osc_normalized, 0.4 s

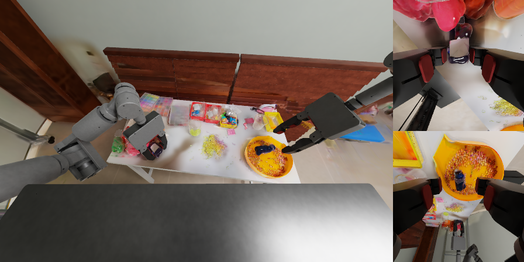R 496 -478 124, 0 40 -92, -100 0 0, 106. L 483 245 17, 0 1 -100, 74 -67 -1, 71. Base. Head 0 55. Camera 138 2 738, 57 0 -82, 0 -100 0

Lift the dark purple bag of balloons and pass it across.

[0.000, 0.000, 0.000, 0.000, 0.000, 0.000, -1.00, -0.009, -0.005, -0.002, -0.005, 0.004, -0.004, -0.02, 0.000, 0.000, 0.000, 0.000, 0.000]
